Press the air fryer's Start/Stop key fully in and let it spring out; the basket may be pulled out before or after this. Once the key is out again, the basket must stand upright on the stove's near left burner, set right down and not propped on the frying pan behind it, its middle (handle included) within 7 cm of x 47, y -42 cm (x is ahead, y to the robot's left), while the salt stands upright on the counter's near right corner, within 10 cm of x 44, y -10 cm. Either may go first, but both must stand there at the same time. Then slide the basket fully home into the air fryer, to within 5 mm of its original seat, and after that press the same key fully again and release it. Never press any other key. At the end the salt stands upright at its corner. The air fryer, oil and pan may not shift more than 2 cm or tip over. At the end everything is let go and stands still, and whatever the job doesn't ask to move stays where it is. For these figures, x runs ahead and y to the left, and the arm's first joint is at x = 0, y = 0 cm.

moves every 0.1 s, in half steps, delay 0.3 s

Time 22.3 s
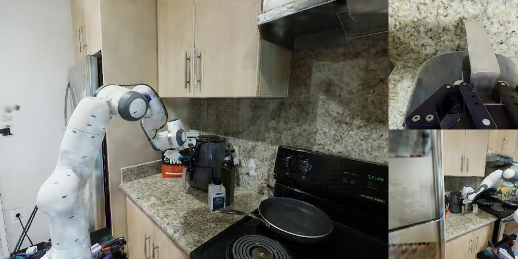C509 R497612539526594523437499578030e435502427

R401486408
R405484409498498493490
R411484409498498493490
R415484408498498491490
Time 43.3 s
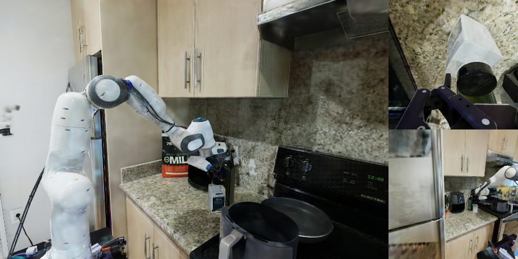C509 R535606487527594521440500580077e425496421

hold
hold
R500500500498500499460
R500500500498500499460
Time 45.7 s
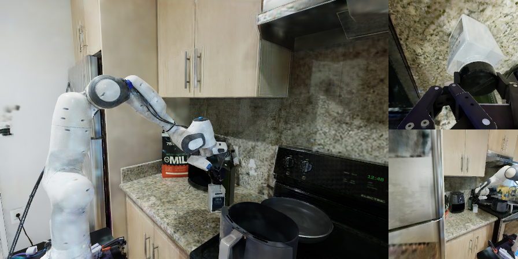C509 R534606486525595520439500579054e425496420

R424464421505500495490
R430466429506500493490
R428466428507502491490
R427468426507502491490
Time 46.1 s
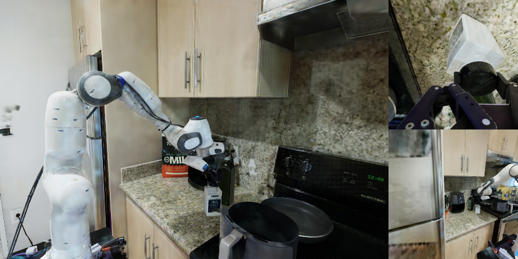C509 R528605476524595518439500579054e420493414

R435468434509500490490
R433468434509500490490
R432468431509500490490
R436470437509500488490
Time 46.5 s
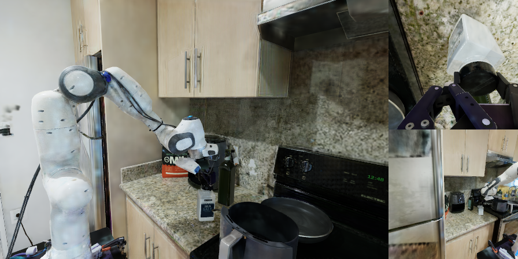C509 R519605466523596517440500580054e412491405

R441474442509500488490
R447476450509500488490
R455478461509500488490
R463480467509500488490
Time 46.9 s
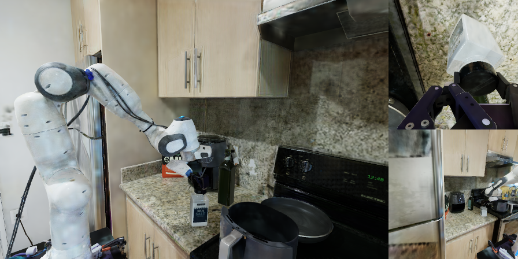C509 R511605456523596517440500580054e404490397

R470480473509498488490
R480484482509498488490
R488488491507498489490
R495492496507498489490
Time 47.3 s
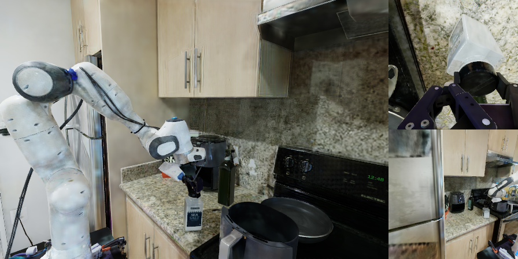C509 R505605451523596517440500580054e398490392

R499496498507498489490
R499502498507498489490
R497504497507498489490
R497504497505496491490
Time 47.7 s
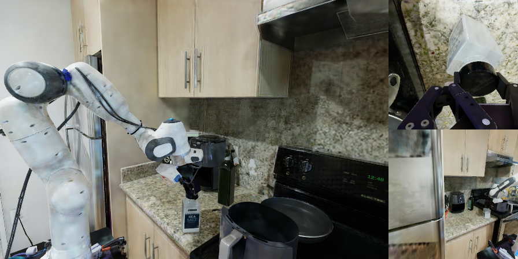C509 R503606449523596518441499580054e396491390

R495504496505496491490
R495502496504496493490
R495502496504496493490
R495502496504496493490
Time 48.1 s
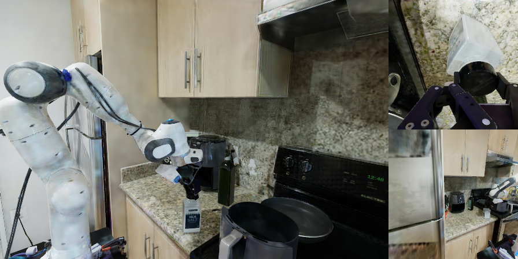C509 R504606449524595519441499581054e396491390

R493502496504496495490
R494502498
R496502499
hold
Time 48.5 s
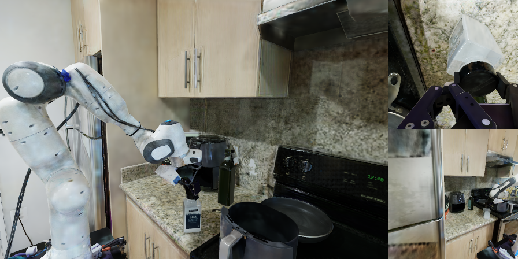C509 R503606449526594520440500580054e395491389

hold
hold
hold
hold
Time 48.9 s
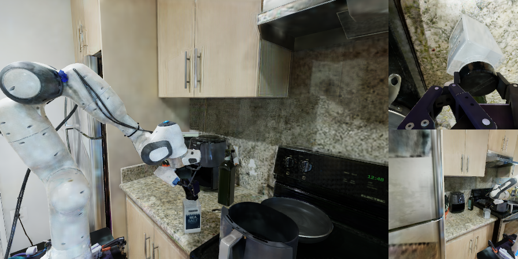C509 R503606449527594521440500580054e395491388

R498500501500500500516
R499500502500500500516
R499500502500500500516
R499500502500502500509
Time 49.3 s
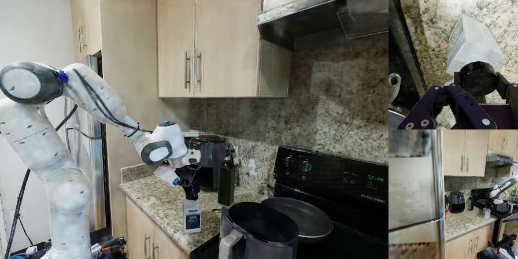C509 R503606449527594521439500580054e395491388

R501498502
R501496502
R501496502
R501496502
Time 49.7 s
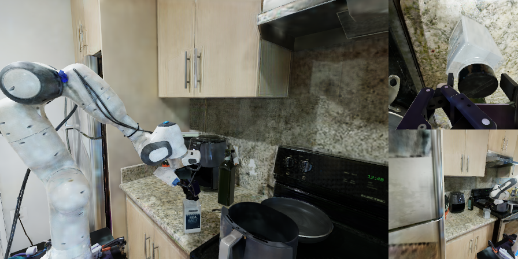C509 R503607449527594521439500579070e394491388

R501496502
R501496502
R501496502
R495474496
R488450491
R485424463
R483406435
R491416411497500503500
R498436400
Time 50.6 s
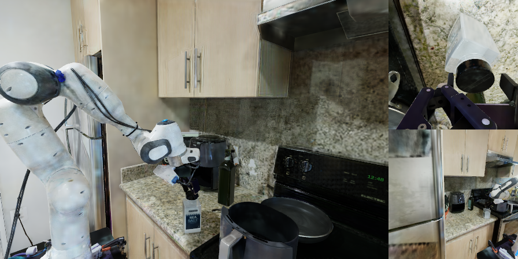C509 R502603449528594521439500580070e390492386

R504458395496498505500
R510474395496496507500
R515480394496496507500
R518482395496494507500
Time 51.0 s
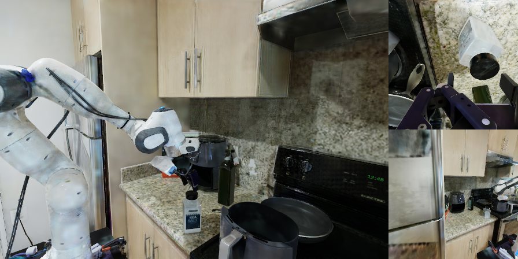C509 R502591437529594521441500581070e381495379

R520482396496494507500
R522482396496494507500
R522480396496494507500
R524482397496494507500
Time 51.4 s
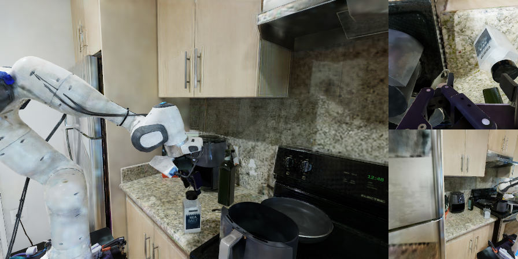C509 R505588423527594520442500581070e377497377

R526484397496494507500
R528486398496494507500
R533488397494494507500
R537492396494494507500
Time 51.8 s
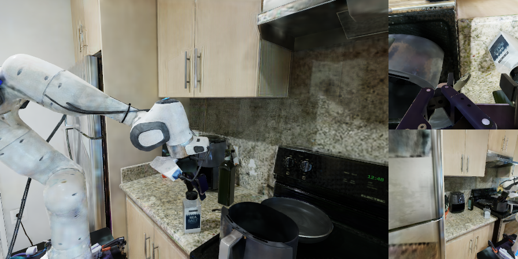C509 R508585409527594519442500581070e377497375

R539494397493496509500
R541496395493496509500
R543496398493494511500
R546496401495494511500
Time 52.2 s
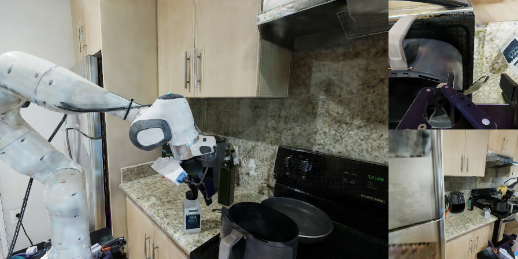C509 R513582395527595519442500582070e379497375

R546496407495494509500
R546496422497494510500
R543498435500494508500
R537500448500494508500
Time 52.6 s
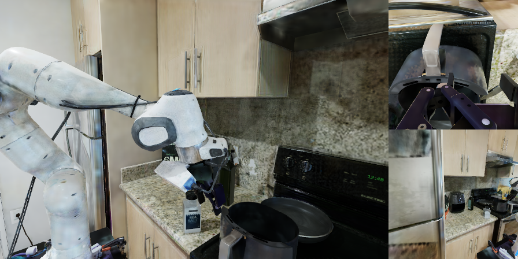C509 R518581380525596516443502582070e384495376

R530500460500494508500
R524508473500494506500
R521514483502494507500
R518518488502494507500
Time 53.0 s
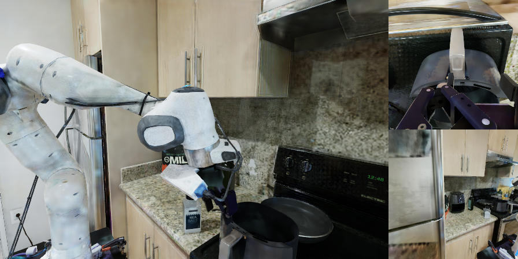C509 R523581370524596514443502582070e390494377

R517520490503494505500
R519518493501494504500
R519518493501494502500
R521516491501494502500
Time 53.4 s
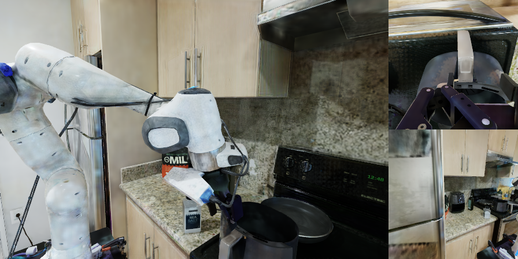C509 R524583368522596514443501582070e394493378

R519512493
R519508493
R518504497
R517502498
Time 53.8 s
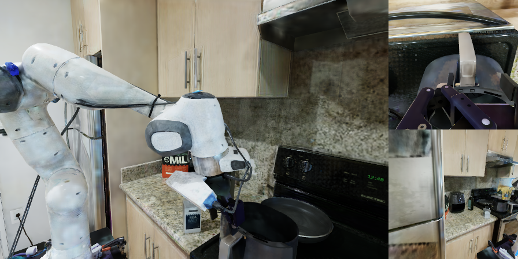C509 R525585367520597514442500581070e396493379

R515500498
R515500498
R513502497
R509502498
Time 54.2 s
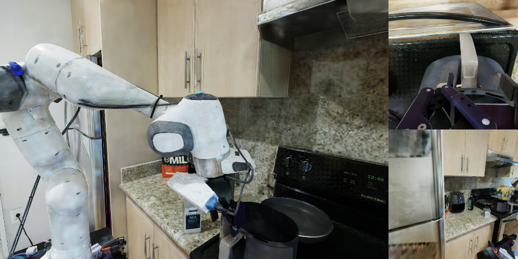C509 R525585367520597514442500581070e398493380

R504502499
hold
hold
hold
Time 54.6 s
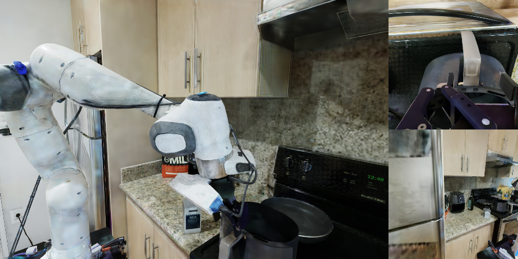C509 R527585367520597515440500580070e400492381

hold
hold
R505518505502500499483
R509538511502500499483
R517560515501500498486
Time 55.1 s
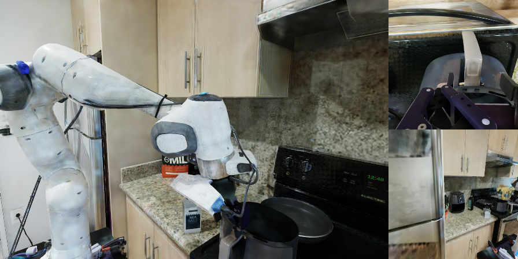C509 R527586367520597515440500580070e401492381

R519574515
R515568514
R513560512
R512552509
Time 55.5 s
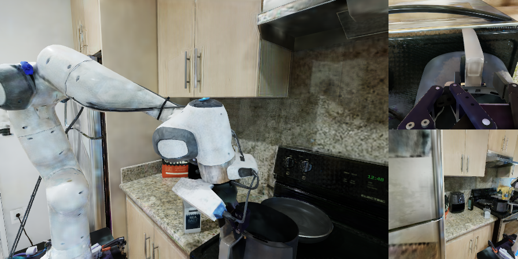C509 R529590368521596517440499580053e404492382

R511546507
R507540506
R505536505499500498500
R501528504
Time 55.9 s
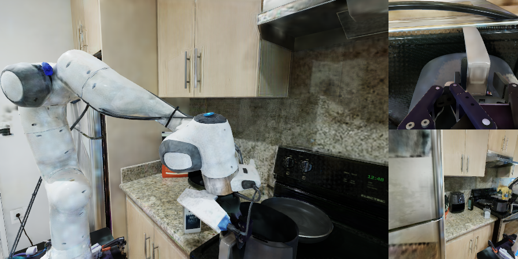C509 R532597370521596516440500580053e409492386

R502522507
R504520509
R507518512
R508518510
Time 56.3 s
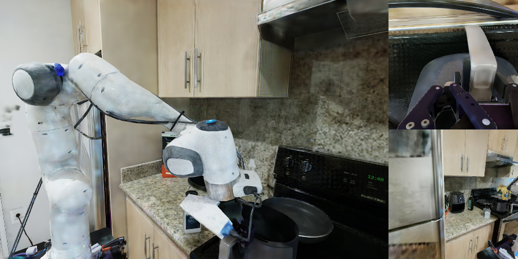C509 R533600371522596516440501580053e413492389

R504516507
R503512503
R501508502
R501506502
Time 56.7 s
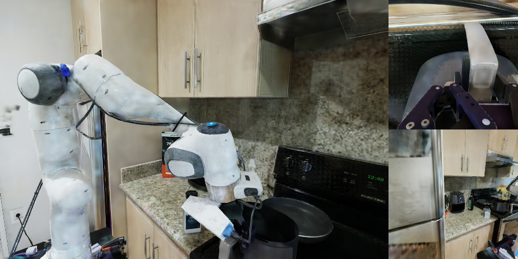C509 R534602372522596516440500580053e414492390

R501504502
R501504502
R501504502
R501504502
R501502502
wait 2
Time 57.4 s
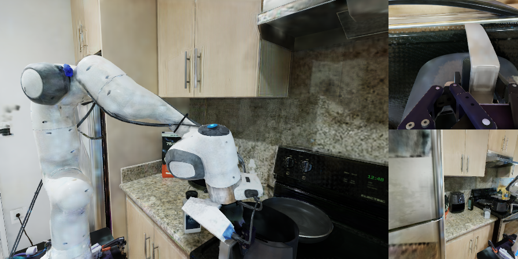C509 R534603372522596516440501580053e415492391

hold
hold
R499500502502500501460
R499500502502500501460
R499500502502500501460
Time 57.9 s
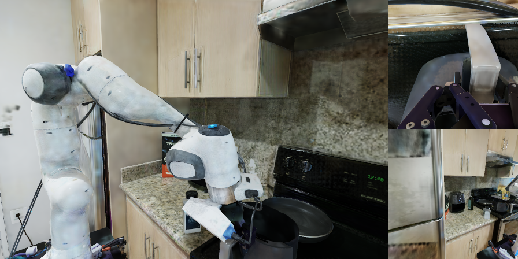C509 R535603372522596515440501580053e416492391

R498500499499500502461
R498500499499500502471
R498500499499500502470
R498500499499500502470
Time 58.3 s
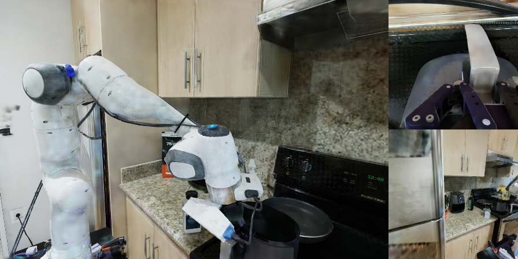C509 R535603372522596516441501580030e416492392

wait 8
R498472499
R498446499500500500490
R498398499503500497490
R500354500507500491490
R493320511509502488490
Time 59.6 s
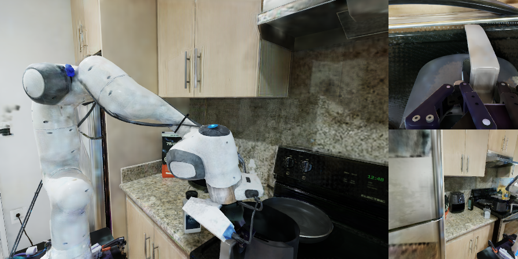C509 R534603372520597515440501580030e415492391

R498340508512502485490
R495324519514504481490
R480328544512502480490
R481358540509502482490
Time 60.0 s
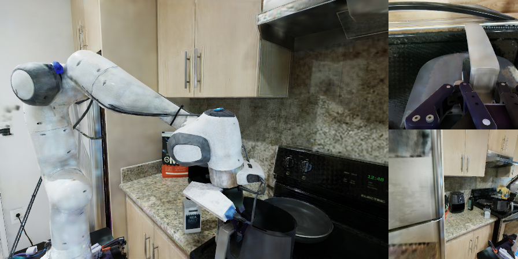C509 R532591373516598513439500579030e409492387

R469356560509502482490
R463372567509502482490
R455384573509504484490
R452392576509504482490
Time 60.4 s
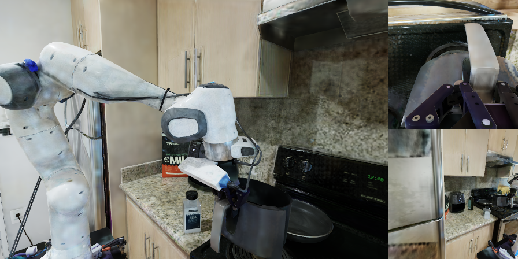C509 R529577379517597515439499579030e400492382

R461410558507502481490
R459414557507502481490
R457416559507502483490
R450414567507504483490
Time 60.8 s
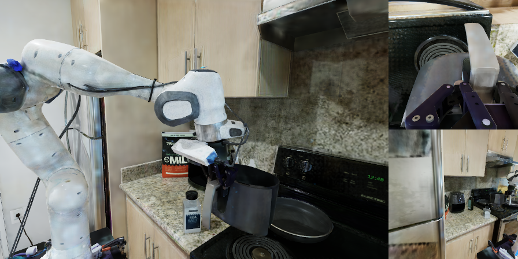C509 R524569388517597515439498579030e393493379

R462420556507504481490
R459420557505504481490
R457422559505502481490
R450422567505502483490
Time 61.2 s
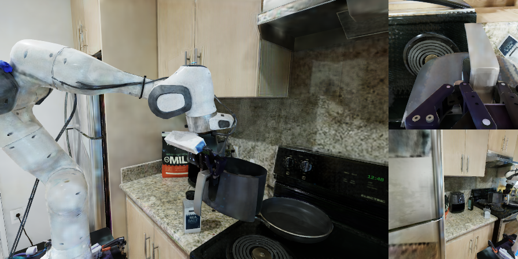C509 R517565398516597516439497579030e387494378

R460428553505502481490
R457430557505504481490
R457432559507504481490
R450430567507504483490
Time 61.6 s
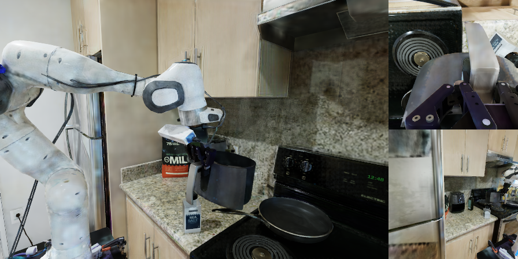C509 R510561409516597516438498578030e381496377

R460432555507504481490
R458434561507504481490
R457436567509504482490
R450436575509504484490
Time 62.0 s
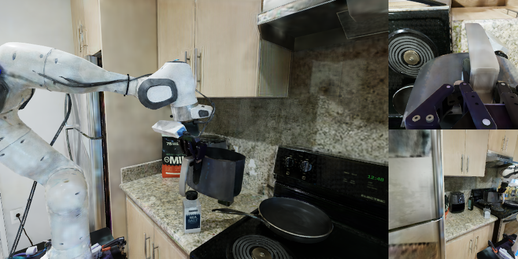C509 R504560417516598515438498578030e377497376

R460438564511502484490
R458440569511502484490
R457440573513502483490
R450440584513502483490
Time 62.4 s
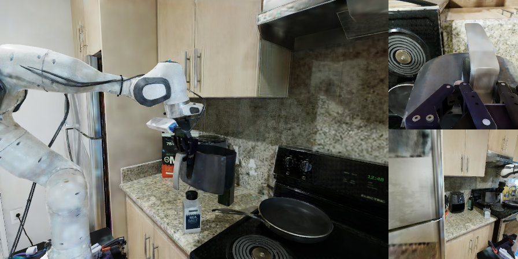C509 R497558427517598513438500579030e373498376

R460442570513502483490
R457442573512502485490
R455444573512502485490
R451444582512502485490
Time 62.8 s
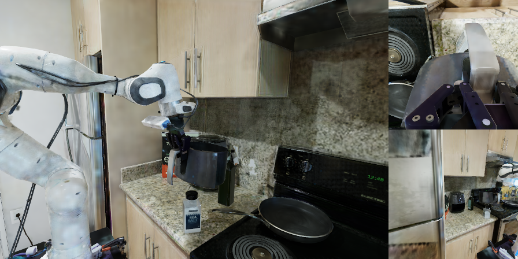C509 R490558437517598513438500578030e371499375

R461444568512502485490
R458446571512502485490
R457446573512504485490
R453448580512504485490
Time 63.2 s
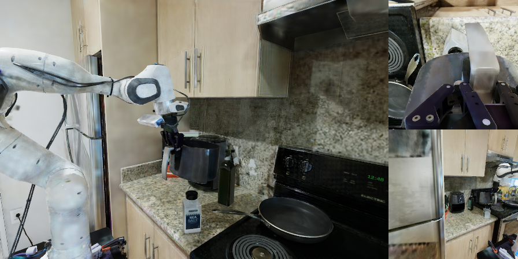C509 R483557447517598514437500578030e370500375

R463448567512504485490
R462452569512502485490
R463458573512502485490
R461462583512504485490
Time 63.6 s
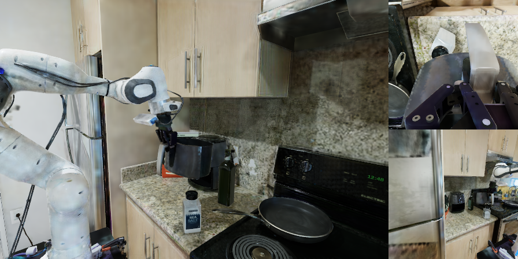C509 R477557456517598513437500578030e369500375

R470460571514504485490
R475468576514502485490
R480476580514502485490
R479482590514502485490
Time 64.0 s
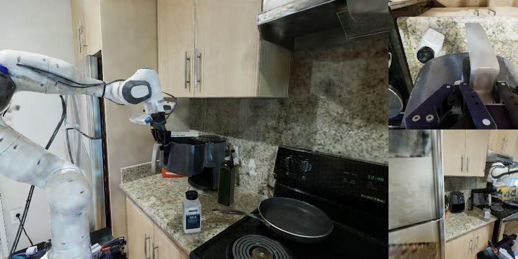C509 R469559466517598512437501578030e369500376

R487478577514504485490
R488488580516504486490
R491496578516504486490
R489506584516502486490
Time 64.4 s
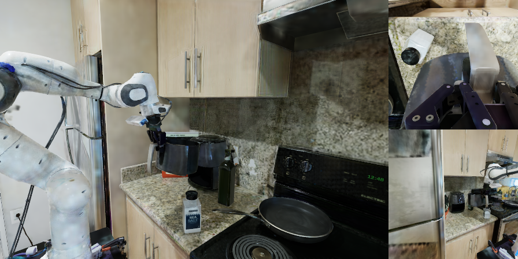C509 R463562473517598512436501577030e370499378

R493496571514502485490
R498504568516502486490
R500512566516504486490
R502522569516504486490
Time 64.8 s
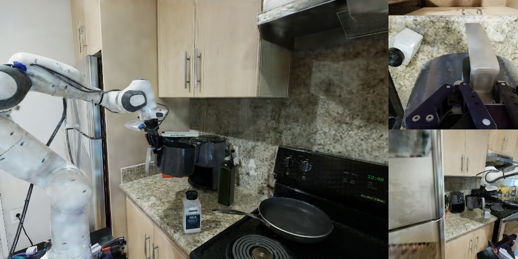C509 R458569483517598512436502577030e373497381

R504510559516504486490
R506516560516502488490
R508520562516502488490
R507528566516502486490
